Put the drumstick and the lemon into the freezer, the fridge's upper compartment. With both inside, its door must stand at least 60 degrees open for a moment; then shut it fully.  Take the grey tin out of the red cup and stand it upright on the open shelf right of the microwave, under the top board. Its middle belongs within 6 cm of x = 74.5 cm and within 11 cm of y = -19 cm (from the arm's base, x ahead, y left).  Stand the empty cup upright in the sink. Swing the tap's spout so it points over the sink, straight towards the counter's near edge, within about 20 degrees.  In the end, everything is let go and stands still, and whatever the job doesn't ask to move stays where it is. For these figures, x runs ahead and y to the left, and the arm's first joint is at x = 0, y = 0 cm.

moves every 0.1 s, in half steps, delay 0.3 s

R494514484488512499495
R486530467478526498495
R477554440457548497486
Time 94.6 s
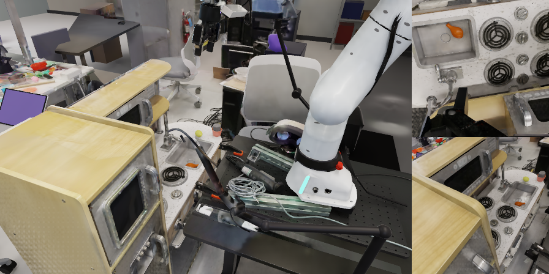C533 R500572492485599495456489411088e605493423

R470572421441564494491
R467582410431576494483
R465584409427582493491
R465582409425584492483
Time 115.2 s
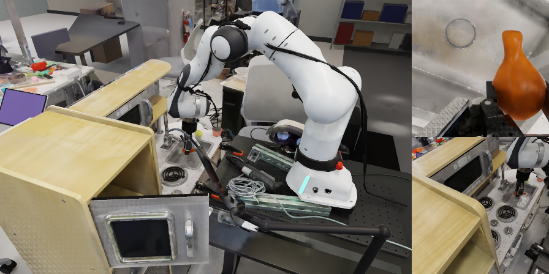C533 R478695515488598484506485401043e531544467

R552364303443596489490
R548366302443596489490
R544366301441596488490
R540370300444594487490
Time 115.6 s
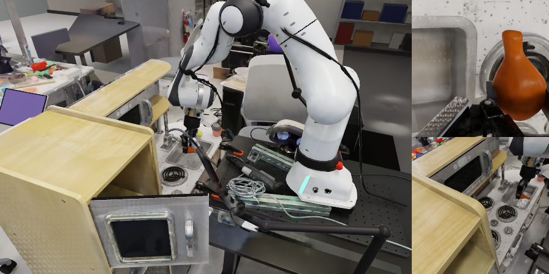C533 R482679490482593469462464415043e537525458

R539374299444592485490
R537380299445590483490
R536386300443588482490
R534394300443584480490
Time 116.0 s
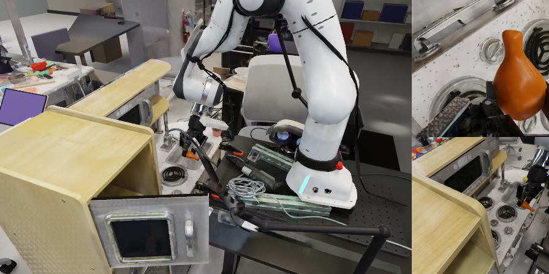C533 R485666463470584455427450454043e546512449

R533400304443582480490
R529410305442580478490
R526416306442576478490
R509432310439566481490
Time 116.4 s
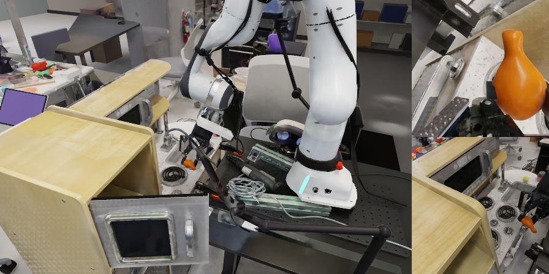C533 R487655434458575449412453504043e556503439

R493444314435556486490
R464466322431542494490
R442488333429532501490
R420510347430524506490
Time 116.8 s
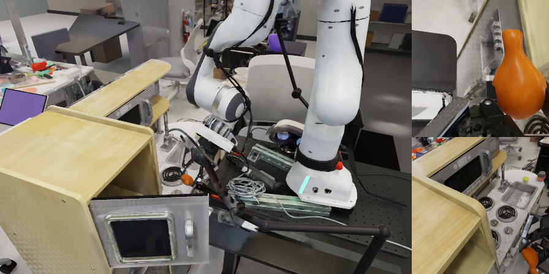C533 R487648403447564444416470545043e559499429

R398530358433520511490
R372544386444528514490
R351550407458536517490
R345548445476548518490
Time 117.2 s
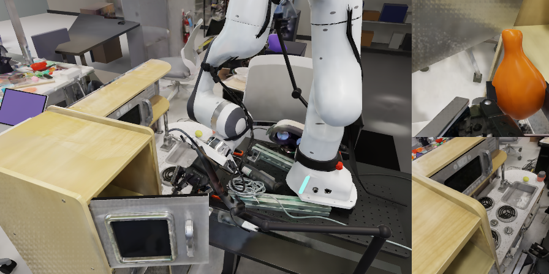C533 R479645377440540431422487561043e549506427

R344538472489554518490
R363524493498552514490e439576504
R381512505503546513490e456558509
R405504513505536512490
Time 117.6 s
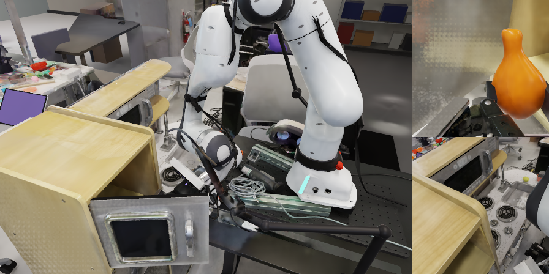C533 R459652365424524440437494577042e531520429

R419502521504532509490
R433508525504524509490e474556565
R438514529502520507490
R452514530501516504490
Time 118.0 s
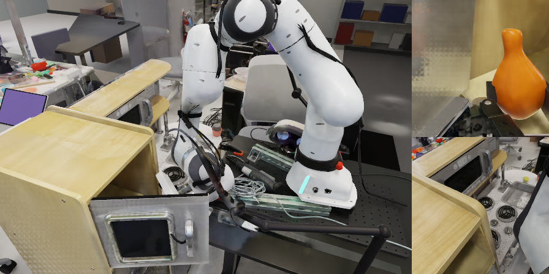C533 R445655363414522454452491587042e524530430

R467508522501510502490
R480496511501508502518e497526549
R487488509501506502518e502520554
R490490514502504501518
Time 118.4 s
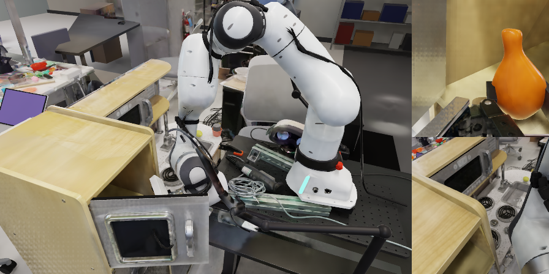C533 R439659366411520460457490590042e521537436

R491492518502504501512
R492492512
R498492501
R502494494
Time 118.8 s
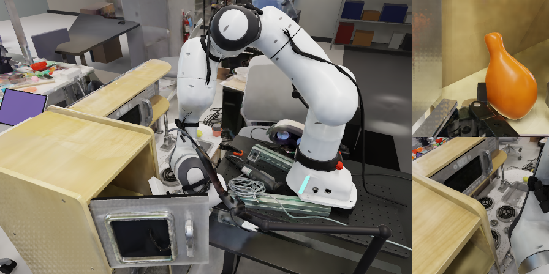C533 R438658366409519462460489591060e520540440

R502496494
hold
hold
hold
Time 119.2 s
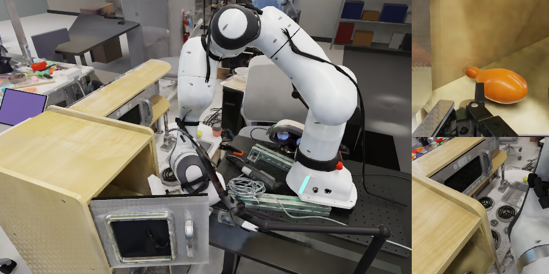C533 R437657367409519462460489591060e521540442

hold
R525486507
R549474511500498500500
R596464504495478495500
R637454498491458489500e559426549
R664448508488444482500e577404550
R677446522488438476500
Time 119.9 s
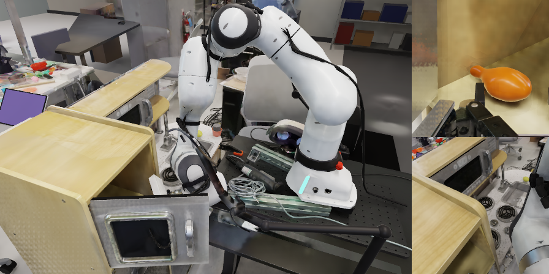C533 R442657365411520459457489590060e522538445

R670442559497452474505
R664438584504464472505
R648432611514480471508
R638428631522490473500
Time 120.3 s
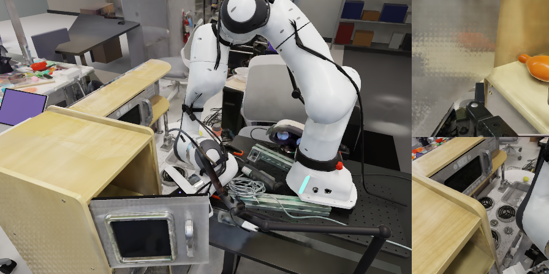C533 R464653367429524433431498572061e532528452

R623426648528498473508
R615426656530504473500
R586428664533512470505
R560430668536518466500
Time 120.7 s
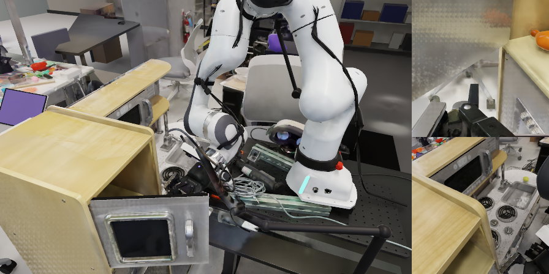C533 R481646384439537430424501566070e549511449

R529434651534520468500
R510438631529522471500
R501450594519520476500
R501464565511518482500
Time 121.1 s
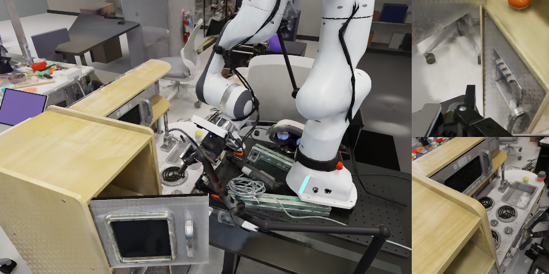C533 R489639410443558441428500569075e570496432

R506478533503512488500
R508488510498508493500
R507492498493506496500
R508494494492504498500
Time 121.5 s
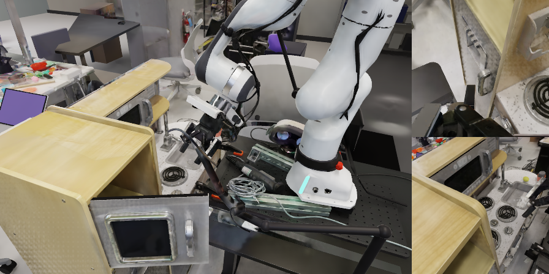C533 R488633424446570454433497574075e579493419

R507494491492504498500
R507494489492504498500
R507494489492502498500
R505494489494500500500
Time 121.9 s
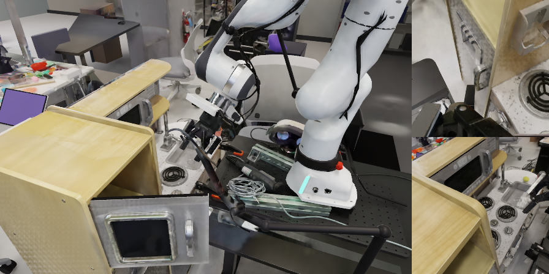C533 R488633425446571455434497575075e581493418

R503492490
R502494492
R501496496
hold
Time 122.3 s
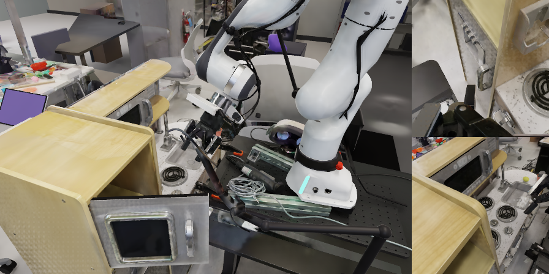C533 R489633424446570453435500576075e581493418

hold
hold
hold
hold
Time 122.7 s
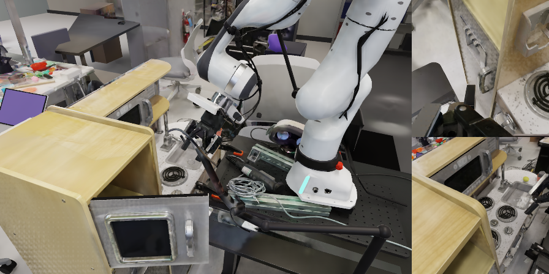C533 R489632424445569453435500576075e582493417

R494500500498502499500e496500505
R482496503493506502500e491500518
R465490515484512504500e481502538
R442484530475520508500e466504565
R421486553466528509500e447508593
R406496580460536510500e429518622
R400516616458544509500e411530644
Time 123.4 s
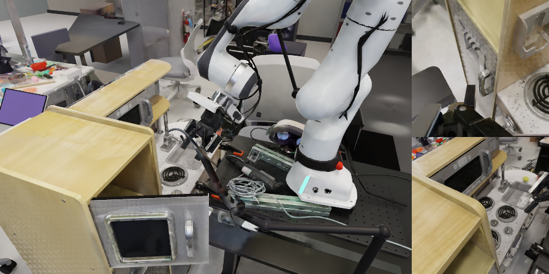C533 R487630426443566452438503578075e581493420

R404544652457550507500e395546658
R417574691459556505500e386564668
R441606729462560502500e382584673
R461600674475544499500e403574633
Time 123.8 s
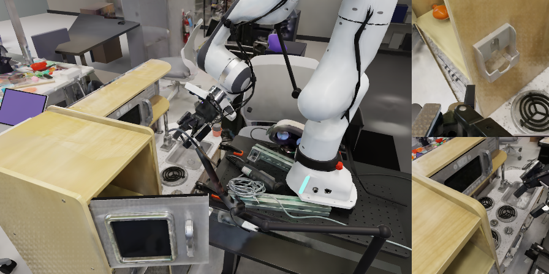C533 R477627439430553452453516587075e575495432

R487626691480546497500e403588627
R514646713488548492500e401602618
R514620670493536494500e422584588
R547642700499538489500e419600592
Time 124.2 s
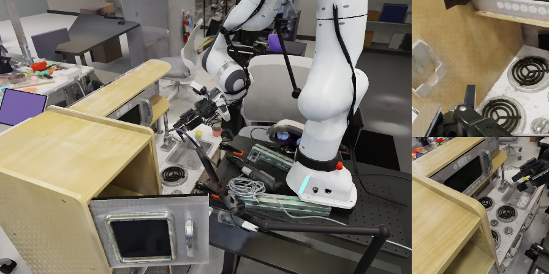C533 R473636468418545464476530592075e564503451

R582658724504540485500e415616591
R568630676506532487500e429596570
R598640693509530484500e429612570
R626640705516528480500e428622565
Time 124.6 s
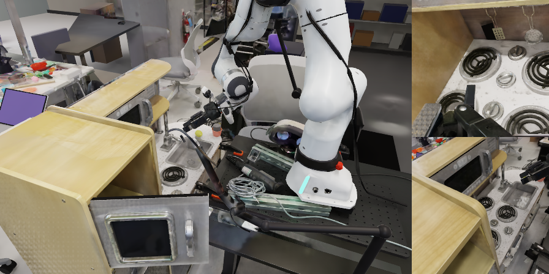C533 R480651497414547480497533594075e556513463

R599614660514520481500e439602550
R619610670518518478500e439612548
R633600673521516475500e441618542
R650588686527514470500e440626537
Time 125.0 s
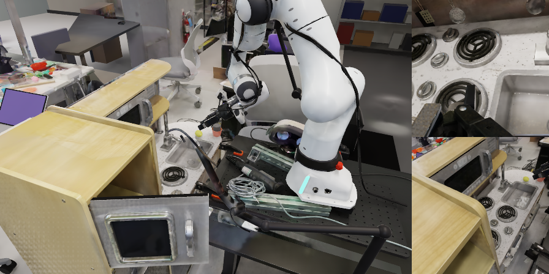C533 R498665525415553496513528595075e549524471

R650574680529508471500e443628534
R631560658527502470500e449622527
R603550630524498473500e455612521
R574544599519496476500e461598514
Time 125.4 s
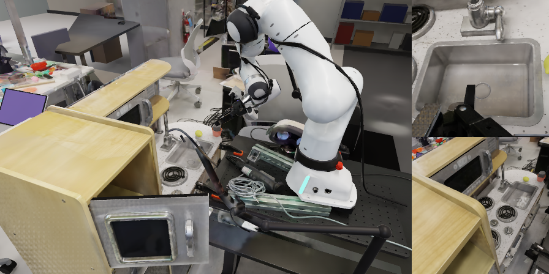C533 R519671551421561510524515596075e544536476

R546542567514494481500e469578508
R525542538508496486500e476560506
R513540522505498491500
R508538515504500493500
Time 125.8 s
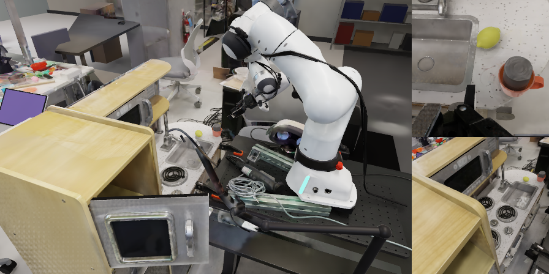C533 R533672567427567515524504597075e540545479

R509534513504500495500
R511532511504500495500
R511532511504500495500
R510530509504500495500
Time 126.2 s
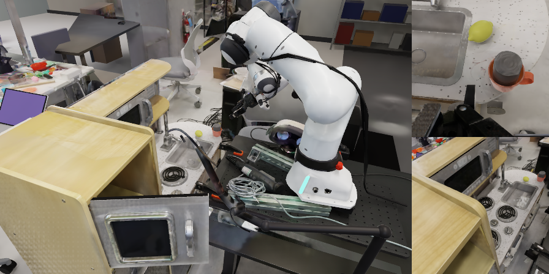C533 R533673568428568515523502597075e538548479

R509522507
R505512505
R503502503
R501496502
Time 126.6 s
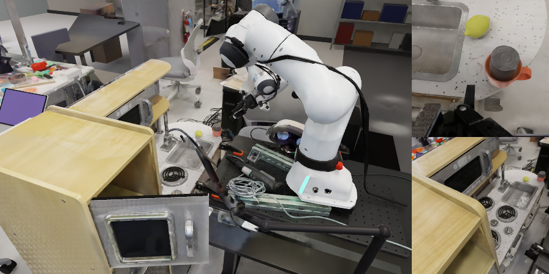C533 R534677569430569516523502597075e538551479

R500494500
R500496500
R499496498
R499496498
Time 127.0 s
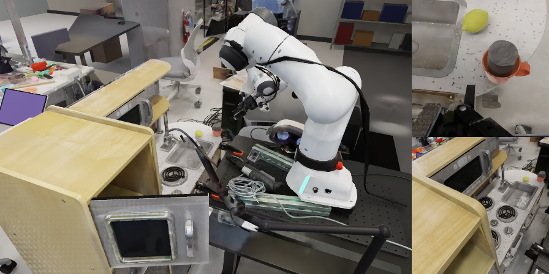C533 R534677570430570516523501597075e537553480

R499496498
R501496498
hold
R501496498
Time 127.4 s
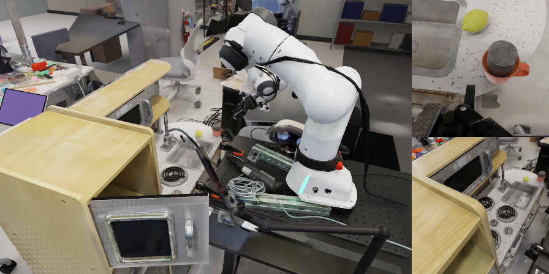C533 R534677570430570516522500597075e537553480

R481520503503502511500
R461544506504502522500
R439570510505502526500
R429590518505500528500
R431588525502498521500
R436580528500496515500
R447564527498496508500
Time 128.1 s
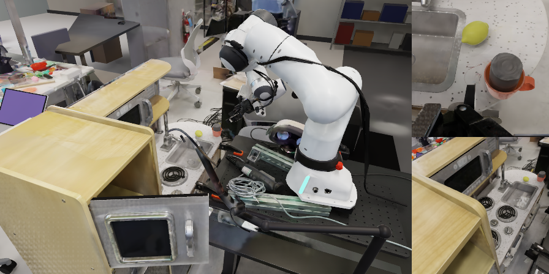C533 R526683570424562520525499597075e538556481

R456552525499496504500
R465546522
R469544521
R483538516
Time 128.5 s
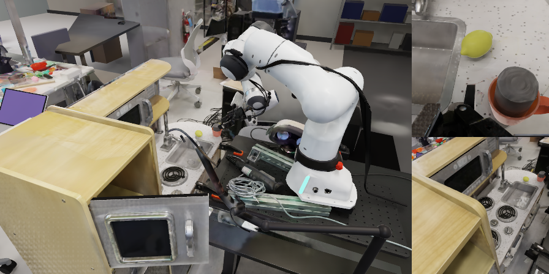C533 R517691572421558520523498597075e538564484

R492532512493502502500
R499526510493502502500
R504522509493502502500
R504522509493502502500
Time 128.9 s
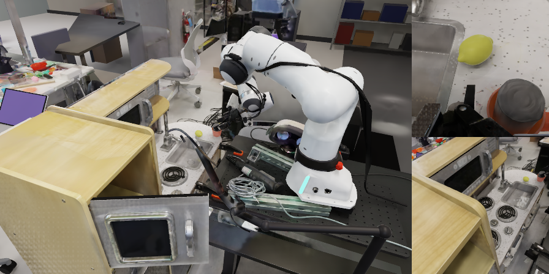C533 R513694573421558520522497597075e538567484

R504522507493502502500
R503520505495502503500
R501516502
R498508499
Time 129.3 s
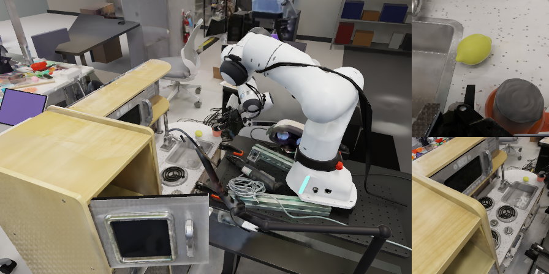C533 R513694574421558520523498597075e538569484

hold
R496494499
R498494499
R499494498
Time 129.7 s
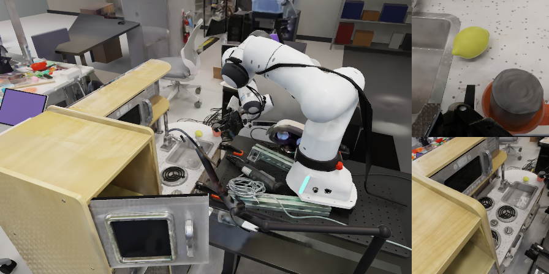C533 R514697575421558519524500597075e539571485

R501494498
R501494498
R501494498
R501494498
R501494498
R501494498500500500460
R501494496500500500460
R501494496500500500460
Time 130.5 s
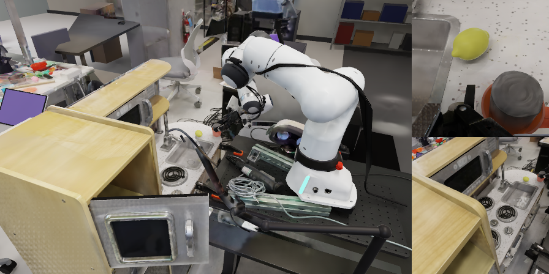C533 R513697575420557519524500597075e539571485

R501496496500500500460
R501496496500500500460
R501498496500500500460
R501490496500500500463
